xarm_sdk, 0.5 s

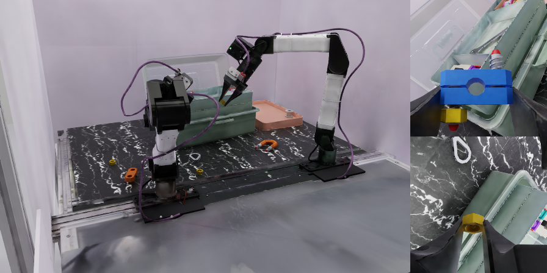R 223 10 224, 1 64 -77, 57 63 53, 22. L 280 158 240, 61 -78 16, -60 -58 -54, 70. Camera -919 553 583, 86 -35 -37, -38 -93 0
right.set_servo_cartesian([222.8, 9.6, 223.8, 145.2, -21.2, 151.7])
right.set_gripper_position(203)
left.set_servo_cartesian([280.4, 158.4, 239.5, -73.8, -55.5, -155.4])
left.set_gripper_position(658)

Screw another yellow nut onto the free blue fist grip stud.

right.set_servo_cartesian([222.4, 25.8, 267.9, 129.0, -22.2, 171.4])
right.set_gripper_position(0)
left.set_servo_cartesian([230.8, 92.2, 241.0, -69.4, -60.4, -173.9])
left.set_gripper_position(267)
